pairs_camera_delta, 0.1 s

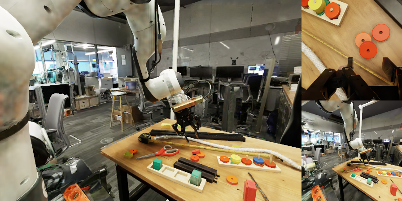R 197 179 701, 35 93 -12, -93 34 -13, 47. Camera 395, -3 -98 -21

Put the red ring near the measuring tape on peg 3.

position x=-1 y=+1 z=-1 rotation rx=+0.2 ry=-1.0 rz=-0.3 grip=-1
